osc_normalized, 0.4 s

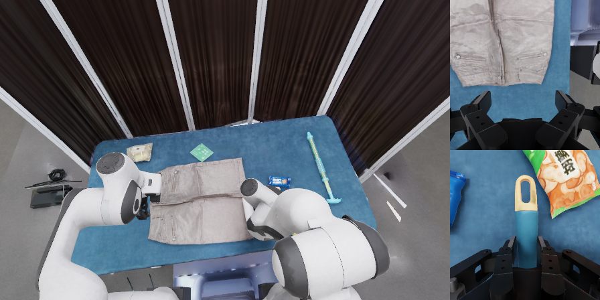R 366 -231 58, 2 -36 -93, -100 -7 1, 27. L 338 252 313, 1 1 -100, -100 -2 -1, 85. Camera 45 -36 1181, 50 0 -87, -4 -100 -2

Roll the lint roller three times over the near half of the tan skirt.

[0.004, -0.004, 0.151, -0.013, -0.001, 0.011, 1.00, 0.000, 0.000, 0.000, 0.000, 0.000, 0.000, -1.00]
